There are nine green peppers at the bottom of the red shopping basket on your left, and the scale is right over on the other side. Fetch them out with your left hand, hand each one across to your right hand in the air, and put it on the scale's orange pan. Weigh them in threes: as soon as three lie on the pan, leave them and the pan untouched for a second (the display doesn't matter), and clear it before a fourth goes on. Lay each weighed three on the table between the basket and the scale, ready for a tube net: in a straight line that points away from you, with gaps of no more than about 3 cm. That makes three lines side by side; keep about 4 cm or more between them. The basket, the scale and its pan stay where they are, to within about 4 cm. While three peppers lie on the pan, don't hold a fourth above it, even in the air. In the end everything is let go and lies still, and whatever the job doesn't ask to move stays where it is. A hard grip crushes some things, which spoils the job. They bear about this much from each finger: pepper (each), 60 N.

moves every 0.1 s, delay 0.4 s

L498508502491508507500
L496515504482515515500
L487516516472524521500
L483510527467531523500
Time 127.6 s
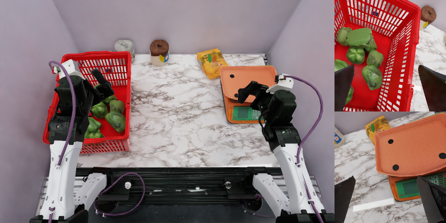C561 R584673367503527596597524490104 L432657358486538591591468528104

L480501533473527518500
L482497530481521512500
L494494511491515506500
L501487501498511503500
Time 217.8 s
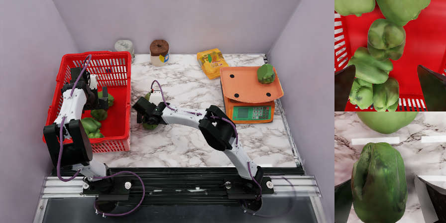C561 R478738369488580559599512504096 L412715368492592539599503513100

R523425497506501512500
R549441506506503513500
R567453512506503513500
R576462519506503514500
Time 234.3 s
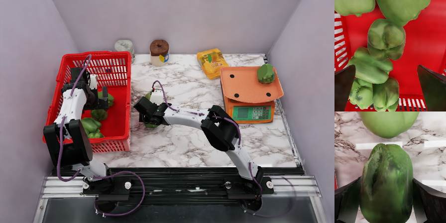C561 R478735370485576563599516504075 L412715368492592539599503513100

R501511499
R501510499
R501507499499500499510
R500501500500500500510
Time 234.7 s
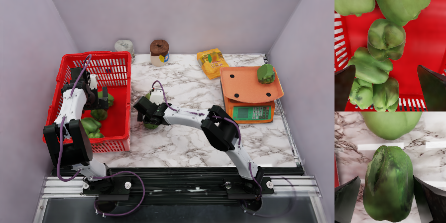C561 R477735371484575564598517504086 L412715368492592539599503513100

R500498500500500500508
hold
hold
hold
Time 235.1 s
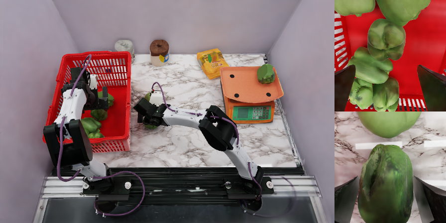C561 R477738370485576563599516504092 L412715368492592539599503513100

R506494495499501498500
R510488491498501497500
R514469484498501497500
R518451477498501497500
R514433475
R510421476502500503500
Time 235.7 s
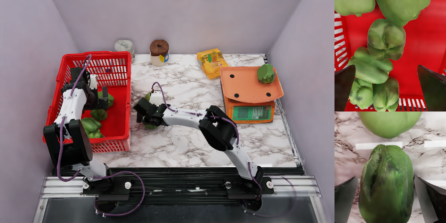C561 R477738370486576563599516504096 L412715368492592539599503513100

R518426486503500505500
R531438494504499506500
R555454504503499504500
R573468510502498503500
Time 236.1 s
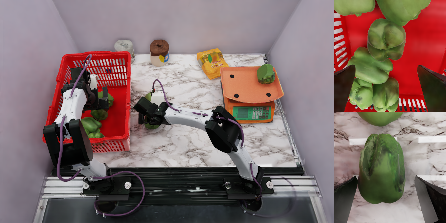C561 R481729365489579560599511504096 L412715368492592539599503513100

R581475518502498503500
R579477520503497504500
R573479519504495505500
R571483517504493505500
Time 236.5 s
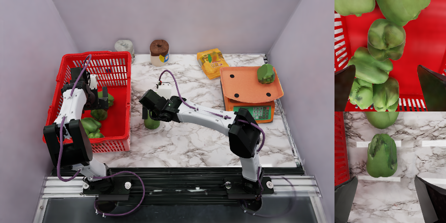C561 R490710363485576563599515505096 L412715368492592539599503513100

R571486518505492505500
R571488519505492505500
R570488520506491504500
R567488520507491504500
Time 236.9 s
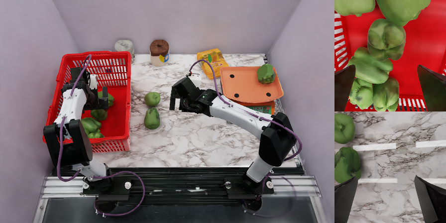C561 R519704370487575564599516501096 L412715368492592539599503513100

R566488520508490503500
R566488520509490503500
R567487522510491502500
R568487523510491501500
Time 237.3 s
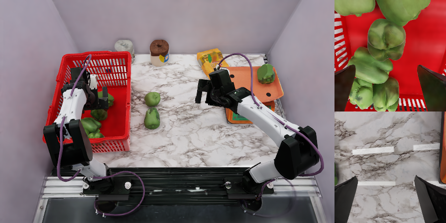C561 R546701377486574566598518500096 L412715368492592539599503513100

R567486525511493499500
R567484530512494498500
R563479539514496495500
R560474545516498494500
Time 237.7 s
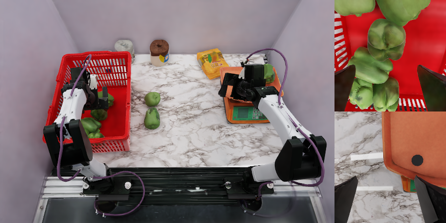C561 R573699384487570570598519498096 L412715368492592539599503513100

R559471549518500492500
R561470550520500492500
R551476542517500493500
R541480534515500494500
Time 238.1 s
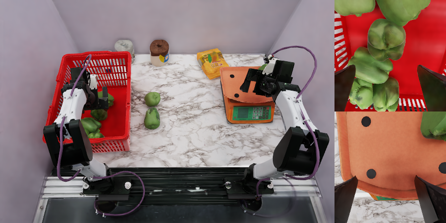C561 R598698391492567574599517495096 L412715368492592539599503513100

R520483522511498496500
R506484516510496497500
R499484512508496498500
R498485510508496499500
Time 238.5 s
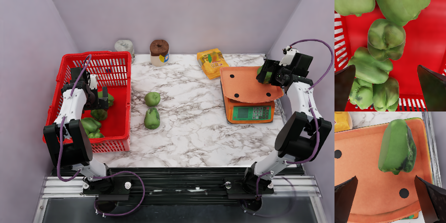C561 R618694403501559581599510491096 L412715368492592539599503513100

R497486509507496499500
R497487508507496500500
R497488507506497500500
R498491505504498500500
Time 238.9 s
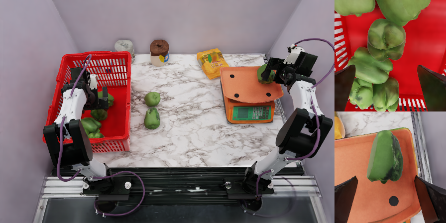C561 R622693406504556582599508490096 L412715368492592539599503513100

R499494503
R500497501
hold
hold
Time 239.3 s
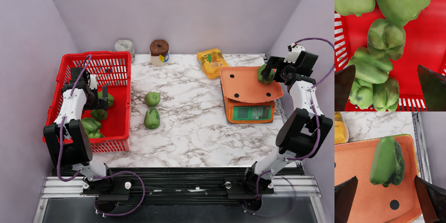C561 R621691408502553585599508493096 L412715368492592539599503513100

hold
hold
hold
hold
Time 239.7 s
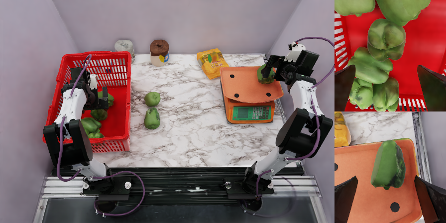C561 R621690408501551586599508494096 L412715368492592539599503513100

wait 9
R501510506498499499495
R501518513496498499495
R502531522496498499500
R500543528497498499500
R496544525498498499500
R495537523
R496525518501499498500
R497521514
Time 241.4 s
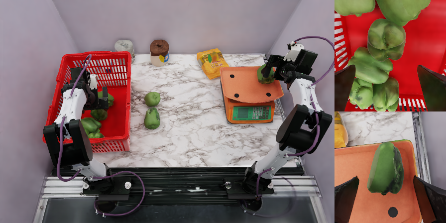C561 R622694412500553585599509494092 L412715368492592539599503513100

R496521510
R496520508500499500500
R495516505
R495514503
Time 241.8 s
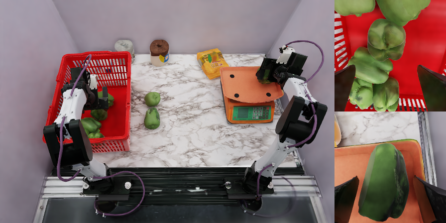C561 R621705417499556583600508495092 L412715368492592539599503513100

R495511502
R496512501
R496512501
R495512501
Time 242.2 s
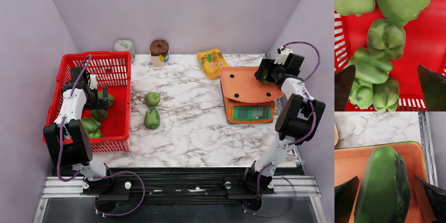C561 R621708419500555583600508495092 L412715368492592539599503513100

R496512500
R497510498
R499506498
R499504499
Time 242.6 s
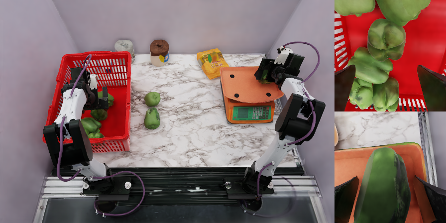C561 R621708420499555584600507496092 L412715368492592539599503513100

R499504499
R499504499499500500460
R499503499499500500460
R498504498498499501460
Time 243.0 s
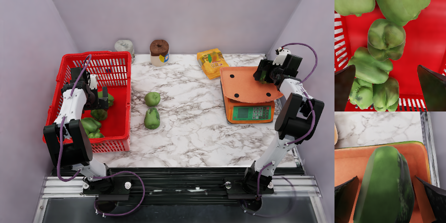C561 R621710420499555584600507496092 L412715368492592539599503513100

R500503498498500500460
R500503498498500500460
R500503498498500500460
R500503498
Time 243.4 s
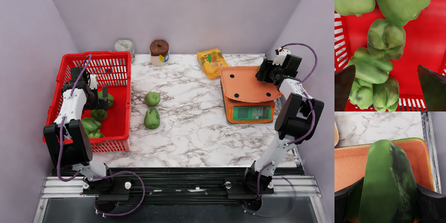C561 R620710420499554584600508496064 L412715368492592539599503513100

R500503498
R499498495496500501490
R498494492494500501490
R498477491494500502490
R499461492495500501490
R490446488497500500490
R481433487500499498490
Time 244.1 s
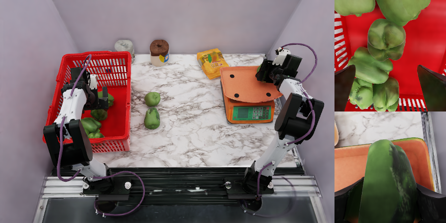C561 R620710420499555583600508496064 L412715368492592539599503513100

R461431478502498496490
R445428469504497495490
R434434465506498495490
R432449461506500497490
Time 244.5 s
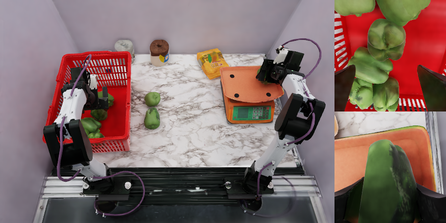C561 R619709415498566575599510494064 L412715368492592539599503513100

R434471460504503499490
R436486462504506500490
R437493464506507501490
R438492467509508501490
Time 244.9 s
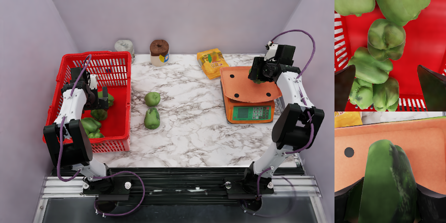C561 R601696406496569572600506500064 L412715368492592539599503513100

R439488470513509502490
R439486475517511503490
R438486477519511505490
R437488477520512507490
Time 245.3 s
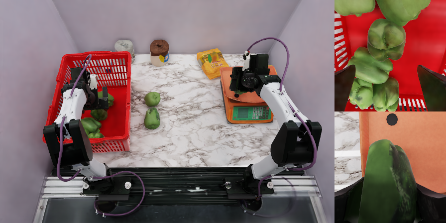C561 R577700391495575566600503504064 L412715368492592539599503513100

R436488478520512508490
R436489478519512509490
R435489478518512510490
R434494477516512510490
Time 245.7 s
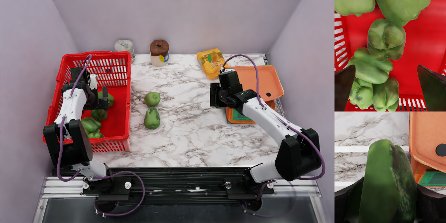C561 R555707376497574567600499506064 L412715368492592539599503513100

R434500475514512509490
R433499475514512509490
R430492477514512511490
R428489478514511511490
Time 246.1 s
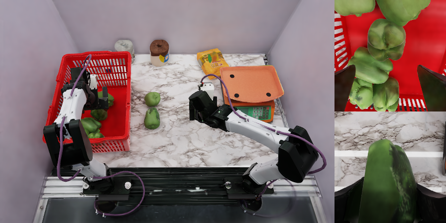C561 R532711363496569572600498507064 L412715368492592539599503513100

R428493478514510511490
R429498477513508511490
R437505480513507510490
R443508484512506510490
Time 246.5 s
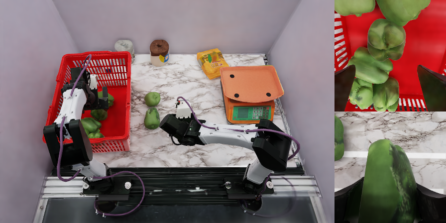C561 R510720349497566575600496507064 L412715368492592539599503513100

R459505494511506509490
R471500502510505509490
R485492509509505508490
R489486512508505508490
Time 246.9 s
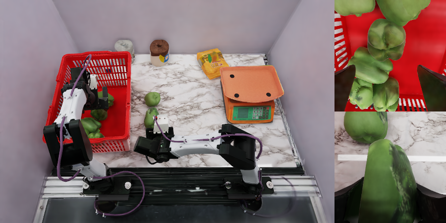C561 R488728338495562578600498508064 L412715368492592539599503513100

R489480512508505509490
R489479512508504509490
R489477512508504509490
R490476512508504509490
